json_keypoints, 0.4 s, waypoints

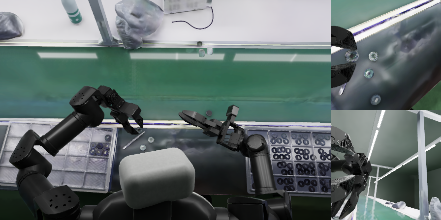R 419 -84 191, 33 89 32, 18 27 -95, 44. L 391 103 60, -27 -42 -87, -85 53 1, 27. Camera 15 -37 1245, 37 2 -93, 2 -100 -1
{"right": {"points": [379.0, -190.2, 153.1, 413.3, -92.5, 221.5, 424.7, -75.1, 161.2]}, "left": {"points": [423.1, 153.2, 163.6, 370.8, 115.4, 59.8, 410.5, 90.7, 59.3]}}

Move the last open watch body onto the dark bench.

{"right": {"points": [378.9, -190.2, 153.1, 413.2, -92.6, 221.9, 424.8, -75.0, 160.7]}, "left": {"points": [349.3, 96.7, 138.1, 303.4, 54.2, 34.1, 334.3, 35.9, 34.2]}}
